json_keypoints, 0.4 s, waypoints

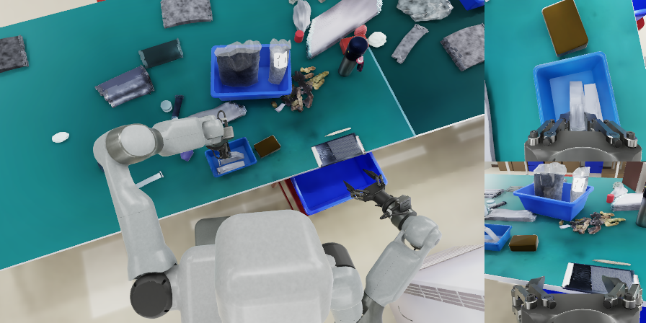R 304 -437 196, 75 35 -56, 42 -91 -1, 89. L 473 22 79, 2 -23 -97, -100 -10 0, 22. Camera 55 -4 1326, 29 -2 -96, -9 -100 -1
{"right": {"points": [214.2, -478.5, 263.4, 281.2, -387.1, 196.0, 326.9, -486.5, 195.4]}, "left": {"points": [470.1, 49.7, 195.5, 451.9, 20.1, 78.7, 494.2, 24.1, 78.9]}}

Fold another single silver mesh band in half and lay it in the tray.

{"left": {"points": [461.8, 90.5, 154.0, 449.0, 63.9, 36.6, 481.2, 67.4, 36.7]}}
